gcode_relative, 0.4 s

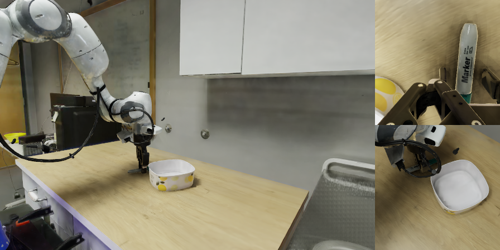R 550 -3 14, 0 0 -100, 42 91 1, 48. Camera -37 -728 361, 77 62 -15, 63 -78 3

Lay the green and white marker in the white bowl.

G91 G1 X0.1 Y0.0 Z0.4 A0.0 B-0.1 C0.1 S8.0
